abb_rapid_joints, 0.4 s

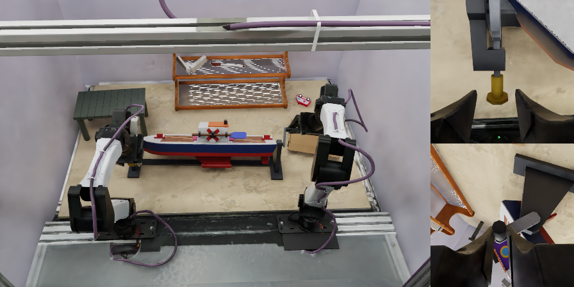R joints -14 74 61 -54 -19 80, 297 -286 168, 44 23 -87, -90 5 -44, 17. L joints -4 51 45 -53 -1 -2, 200 295 127, 50 -1 -87, -4 -100 -1, 49. Camera -638 29 1172, 66 -2 -75, -4 -100 0
T_ROB_R: MoveAbsJ [-13.9,73.6,60.7,-53.5,-19.4,80.3], vmax, fine, tool0;
T_ROB_R: g_MoveTo 17.3;
T_ROB_L: MoveAbsJ [-4.1,51.3,44.8,-53.2,-1.4,-1.9], vmax, fine, tool0;
T_ROB_L: g_MoveTo 49.5;

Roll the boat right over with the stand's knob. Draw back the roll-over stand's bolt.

T_ROB_R: MoveAbsJ [-13.4,75.7,60.7,-51.7,-19.2,80.6], vmax, fine, tool0;
T_ROB_R: g_MoveTo 0.0;
T_ROB_L: MoveAbsJ [-3.5,52.3,51.7,-59.0,-0.4,-1.3], vmax, fine, tool0;
T_ROB_L: g_MoveTo 50.2;
